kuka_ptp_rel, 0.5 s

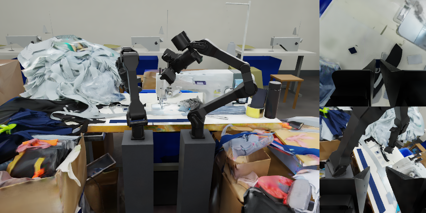R joints 71 35 59 -63 15 -11, 103 18 265, 49 62 -61, 87 -39 30, 34. L joints 13 118 89 -53 22 70, 424 176 48, 22 -34 -92, -84 -53 0, 7. Camera -944 91 525, 93 -5 -37, -5 -100 1

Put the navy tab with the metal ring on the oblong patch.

R: GRIP(33.5)
L: PTP_REL {A1 3.53, A2 -14.24, A3 -21.77, A4 5.22, A5 0.91, A6 6.56}
L: GRIP(0.0)
